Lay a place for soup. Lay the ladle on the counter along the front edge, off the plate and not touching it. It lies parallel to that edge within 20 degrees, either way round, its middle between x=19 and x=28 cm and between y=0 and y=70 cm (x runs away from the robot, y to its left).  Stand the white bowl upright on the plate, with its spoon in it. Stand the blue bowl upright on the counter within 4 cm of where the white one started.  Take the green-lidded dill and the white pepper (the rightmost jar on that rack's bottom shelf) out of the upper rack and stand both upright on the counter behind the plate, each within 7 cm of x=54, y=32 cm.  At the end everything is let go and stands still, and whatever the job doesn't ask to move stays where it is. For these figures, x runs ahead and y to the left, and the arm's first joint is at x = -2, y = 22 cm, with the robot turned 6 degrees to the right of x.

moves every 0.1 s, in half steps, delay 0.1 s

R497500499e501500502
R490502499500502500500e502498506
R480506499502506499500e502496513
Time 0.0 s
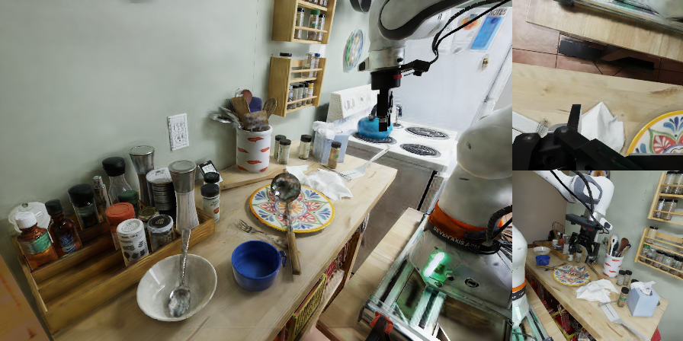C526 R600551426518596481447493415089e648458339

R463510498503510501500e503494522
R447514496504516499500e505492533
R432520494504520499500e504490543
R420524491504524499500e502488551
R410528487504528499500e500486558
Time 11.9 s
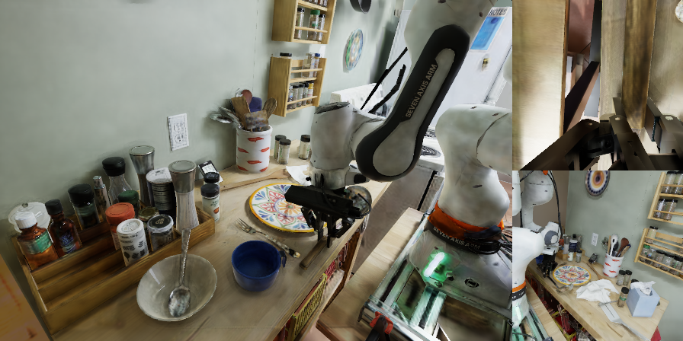C526 R552611372511599492423514562022e610452370

hold
hold
hold
R501498502500500500514
R501498502500500500511
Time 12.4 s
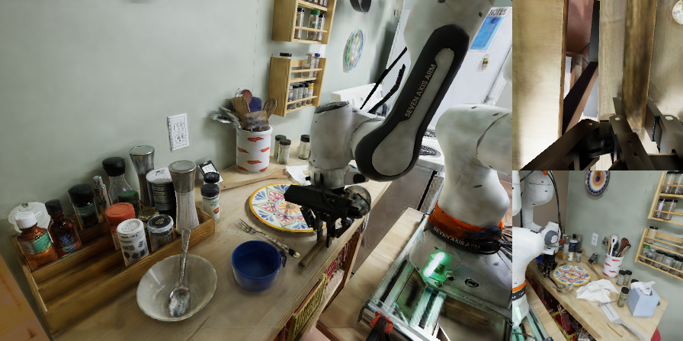C526 R552611372511599492423514562022e612451371

R498460504500500500511
R493420507
R490376514501498502515
R490344518504496502515
R498330530511486505512
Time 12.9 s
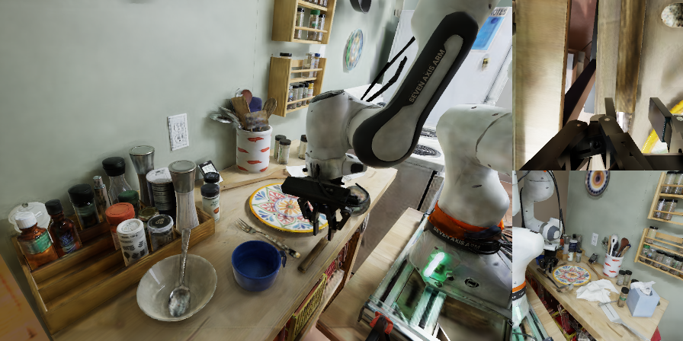C526 R550603373513599491421516560041e620451372

R508328538516476506500
R516336547523466506500
R521346553525460505500
R521392543521470503500
R517438534516484502500
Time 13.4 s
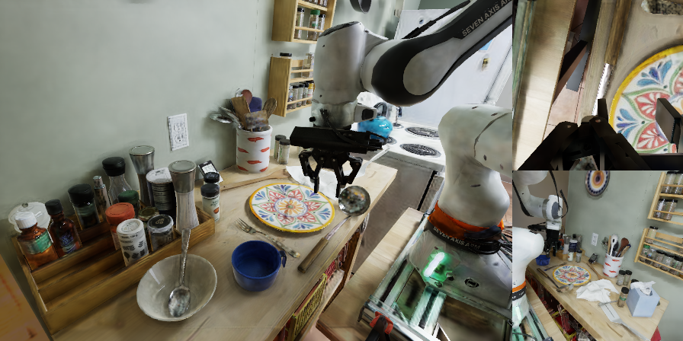C526 R549574378511599501411510545048e648455373

R515474523510494501500
R514494522509498499500
R513500520508498497500
R513502520508498497500
R510502515506500498500
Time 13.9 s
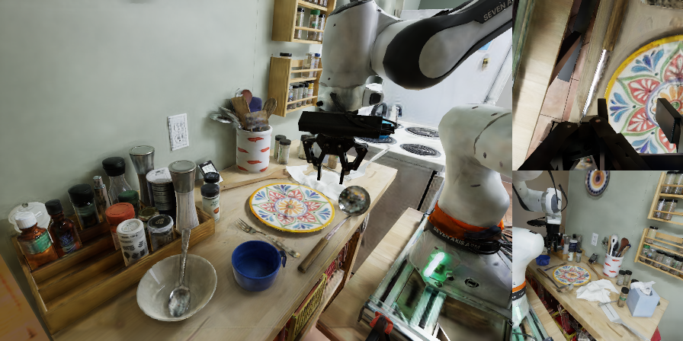C526 R550568380510599504409507541048e655458373

R507500510
R505500504
hold
hold
hold
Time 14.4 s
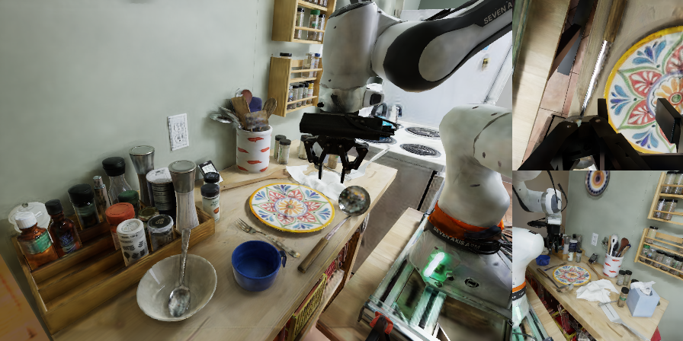C526 R551568382511599507409507541048e655458372

hold
hold
hold
hold
hold
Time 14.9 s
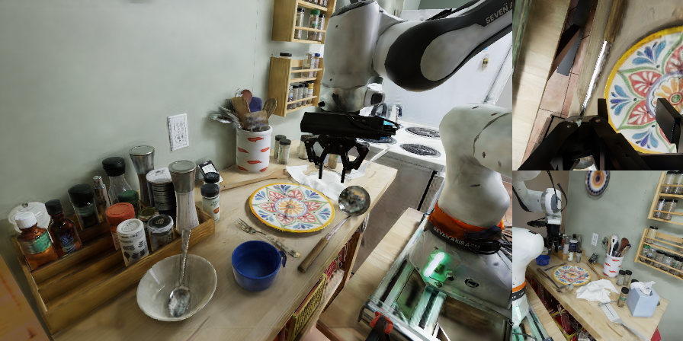C526 R551568382510599507409507541048e656458372

hold
R492494505501498502500e499500503
R473476520503492508500e503502508
R445444543507482517500e507506514
R411406573509470528500e514510525
R384366605514460536500e517514534
R372330637520452542500e521518546
R373298667530448545500e522522555
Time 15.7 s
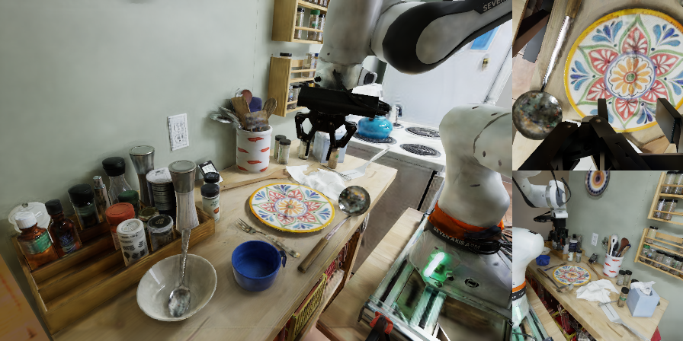C526 R538551397493598517404489525048e659460375

R408350622521462532500e512516544
R422336644528460532500e513518549
R434316680539458530500e512522554
R448356644531466522500e504516546
R468332681539468522500e506520553
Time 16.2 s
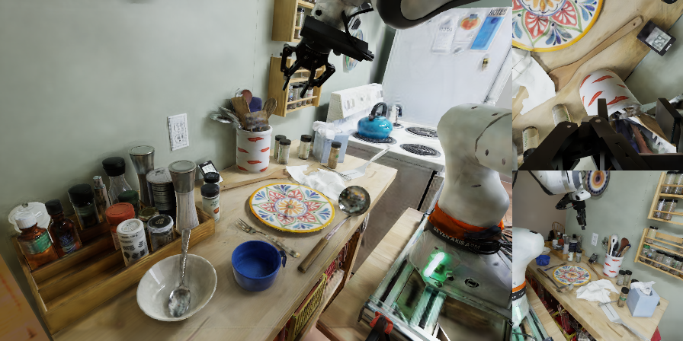C526 R526522425469590531405467499048e664464381

R492316718551468519500e510526558
R493358672540476514500e502520551
R521350704544478509500e504526557
R549350731553480504500e504530564
R535384681543484500500e498520552
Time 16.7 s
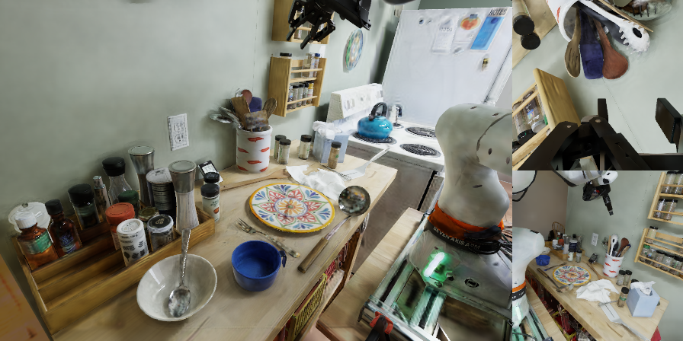C526 R532489467455572552411463474048e669470389

R563388702546488496500e498526556
R587396716550490489500e498530559
R616400742555494481500e497534564
R582430676540494484500e494526552
R583444663536496481500e494526552
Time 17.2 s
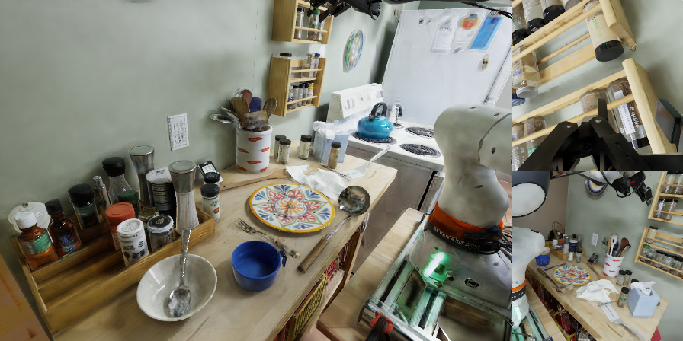C526 R552473504458558570409476466048e671476396

R580454648533498478500e489524548
R587460647534500475500e487520547
R574468628529500479500e487518542
R545474590522496483500e486512533
R507478551515494490500e486506526
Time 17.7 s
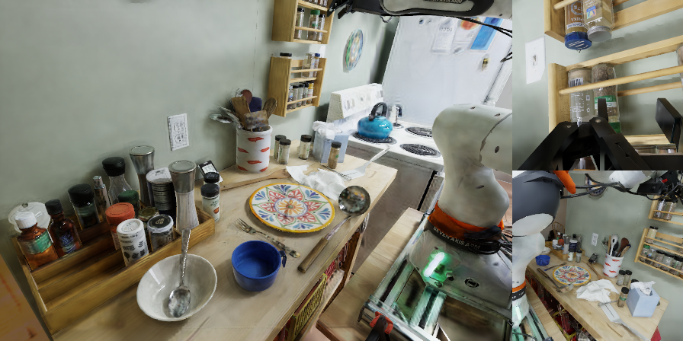C526 R574469531469550581406494467048e673481402

R482478524510492493500
R471478510508492495500
R468478506507492496500
R471480507508494497500
R474480508508494497500
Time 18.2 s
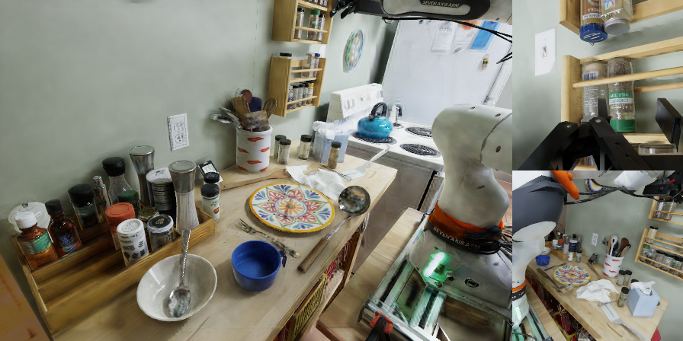C526 R577468535469549582406498466048e673482404

R477484508506496498500
R486490507
R494494506
R499496503
hold
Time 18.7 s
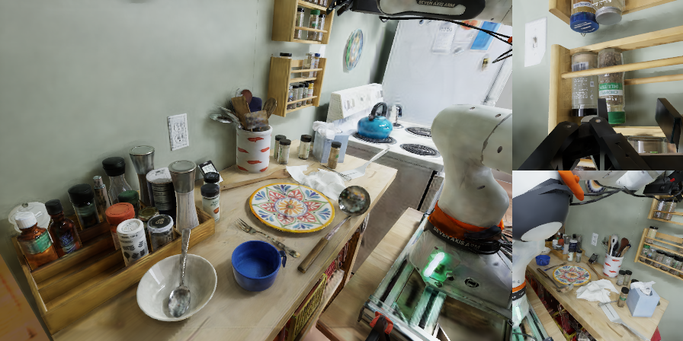C526 R573466536467547582407499463048e672482405

hold
hold
R503502498
R504504499
R504502499
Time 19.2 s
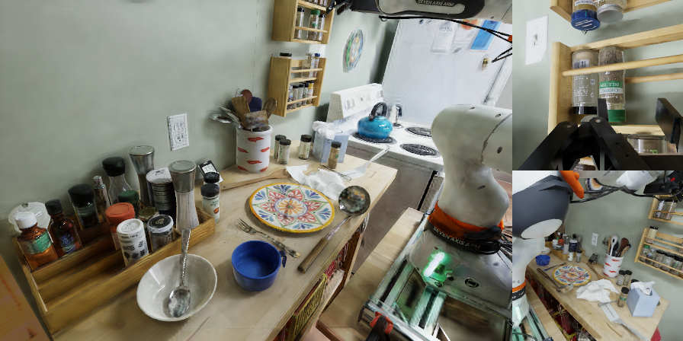C526 R573466536468547582407500464048e671482405

R503502498
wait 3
R499502496
R498502497
R485512522501508502500
R473522546504514502500
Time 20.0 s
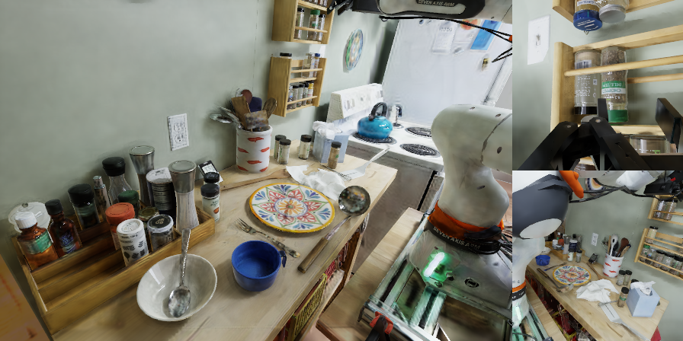C526 R574466536468546583407500464048e670481405

R461530568507520503500
R451528585508524502500
R448520592509524503500
R450512592509524503500
R465500571508518502500
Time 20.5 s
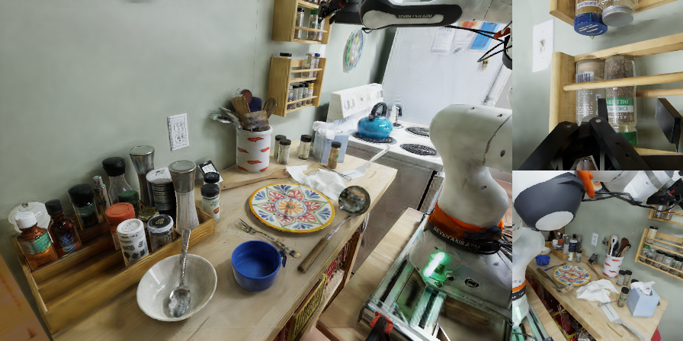C526 R567474549479544587403500476048e661479411

R476496566506512501500
R483496561506508501500
R490498557504506502500
R486502555
R484504549
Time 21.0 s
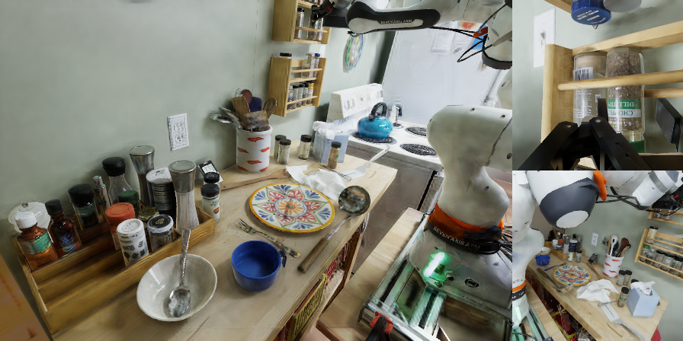C526 R565474557483541589402500481048e653478416

R482504543
R482506538
R482508531
R484510530
R484512530
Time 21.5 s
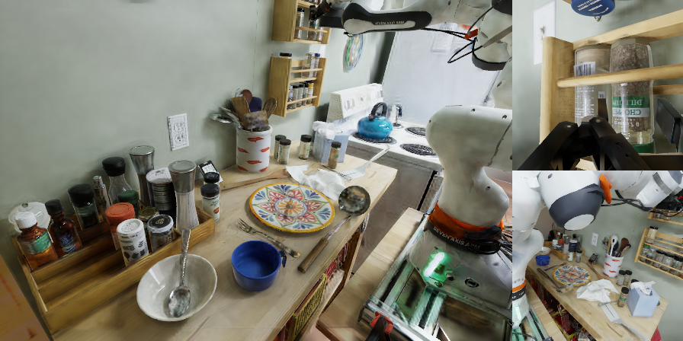C526 R564474562485541590401499483048e650479419

R482512531
R480514532
R481514526
R484516523
R486516519
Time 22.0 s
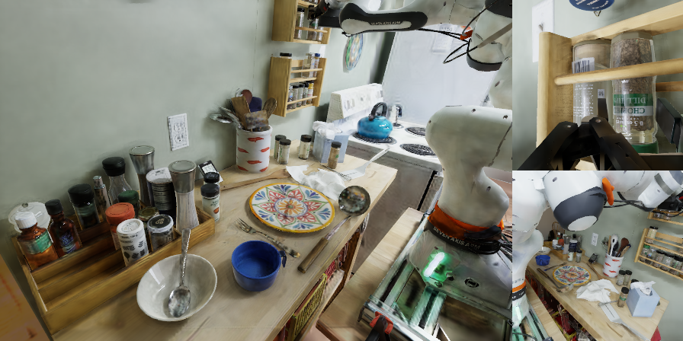C526 R564473564485540590401499484048e648480421

R488516518
R488516518
R488516518
R488516515
R490514511
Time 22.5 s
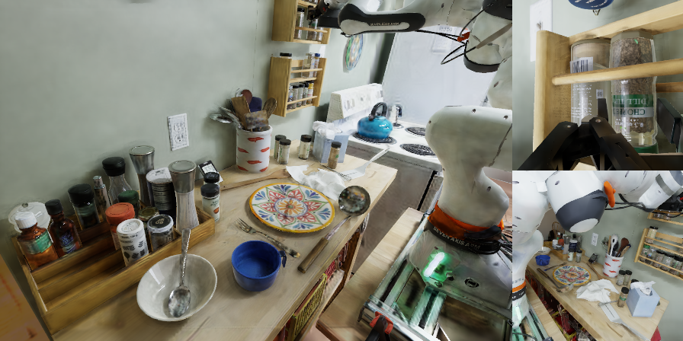C526 R563474566484540590401499483048e647481422

R493508504
hold
R501496497
R502494496
R504494495
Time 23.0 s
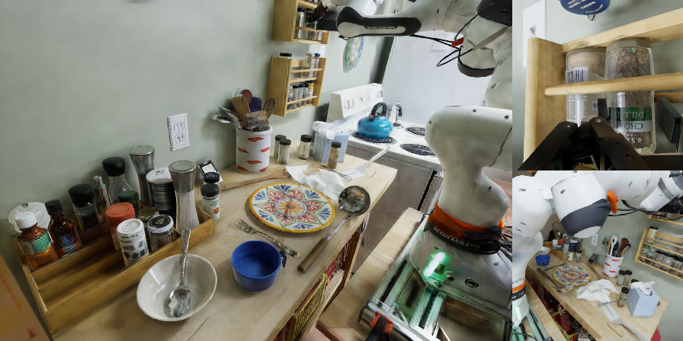C526 R562476567482541590402499481048e647483424

R504496495
R504496495
R502498496
R502500496
R503500498
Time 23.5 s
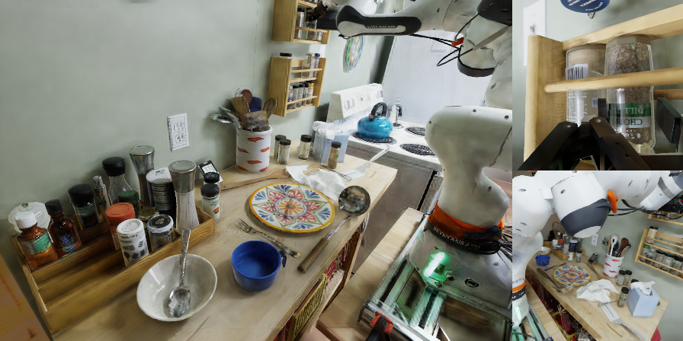C526 R562475567483541590402499482048e647483424

R503500498
R502500496501502497460
R502500496501502497460
R502500496501502497460
R502502499502500499460
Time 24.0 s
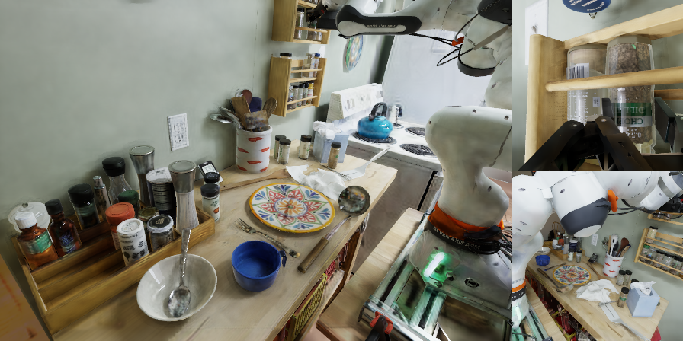C526 R562475567484541590402500482040e646483424

R502502499500500500460
R502502499500500500460
hold
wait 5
R498500497501484502490
R497498495502468503490
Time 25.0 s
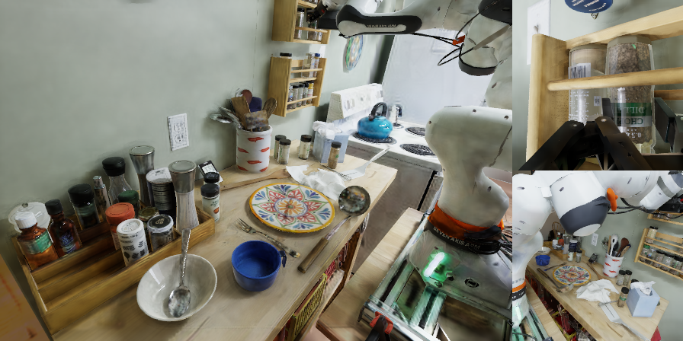C526 R562475566484541590402501482040e648483424

R496496493501454504490
R496496493501446504490
R491496494500442507490
R486496493500440507490
R484496494500438507490
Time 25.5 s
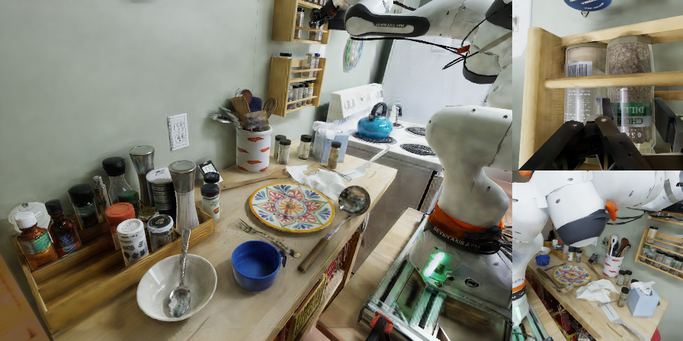C526 R563475565461542582410502456040e654490425

R483496497501438509490
R486496500505438511490
R488498503506440513490
R491498504512446518490
R494498506515452523490
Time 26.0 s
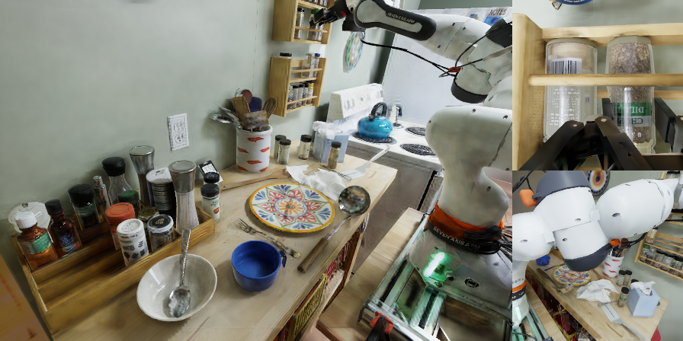C526 R561475563437540567428502431040e658501430

R496500505518464527490
R496500505518476527490
R495498503519486528490e507568514
R494498499519490528490e513558508
R497498495519492528490
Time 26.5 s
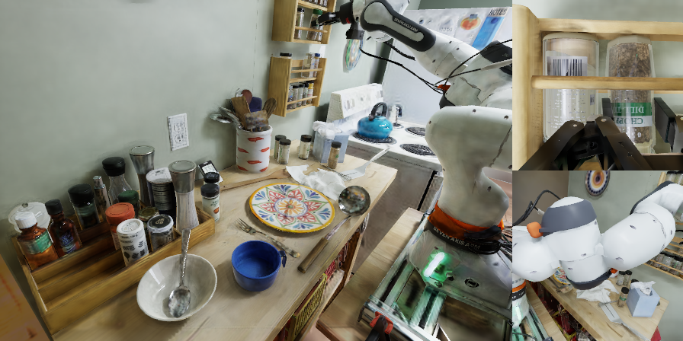C526 R561475564423524560439502421040e660514434

R503500493518494527490
R507500493518494527490
R509498492519494526490e516546499
R509498492519496526490e513542498
R509496492519496526490
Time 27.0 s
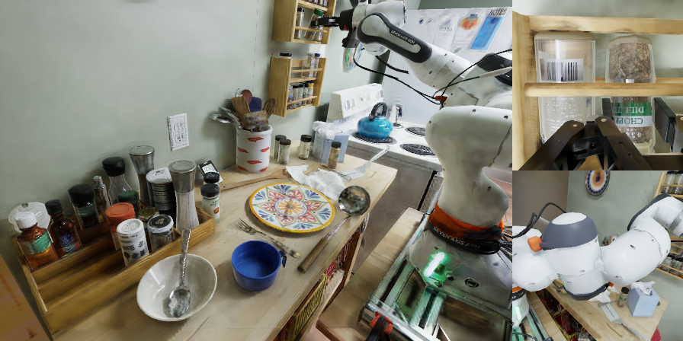C526 R561474563420509560440502420040e661520434

R509492492518496524490
R509488492519496526490
R512480492518496524490e502538503
R515474490516496525490e503528501
R517468489513498520490
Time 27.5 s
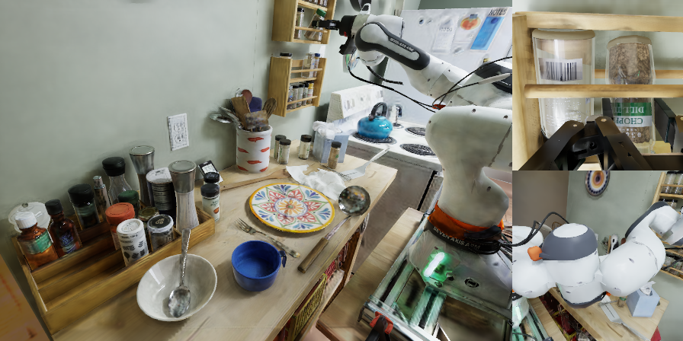C526 R562473562420491559441502419040e663525434

R520468487513498516490
R521468484510500512490
R523466485510498512490e513510494
R527464482509498513490
R527462482509498513490
